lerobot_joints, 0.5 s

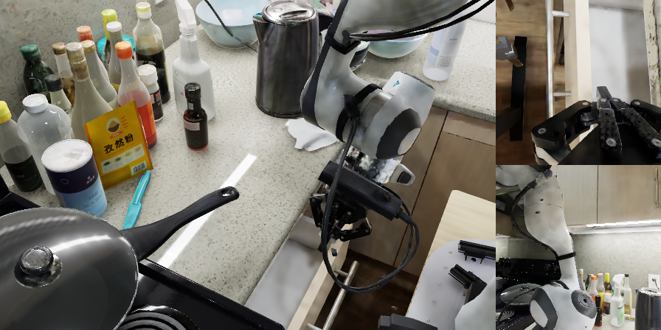R joints -11 17 -9 -157 83 148 -12, 313 -61 -33, 18 44 -88, 98 0 20, 0. Camera 166 477 669, 37 -64 -68, -86 -50 0
{"j1.pos": -10.9, "j2.pos": 16.6, "j3.pos": -8.5, "j4.pos": -157.0, "j5.pos": 83.1, "j6.pos": 148.5, "j7.pos": -11.9, "grip.pos": 0}

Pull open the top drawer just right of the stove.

{"j1.pos": -13.2, "j2.pos": 17.5, "j3.pos": -9.4, "j4.pos": -159.8, "j5.pos": 87.6, "j6.pos": 149.2, "j7.pos": -20.9, "grip.pos": 0}
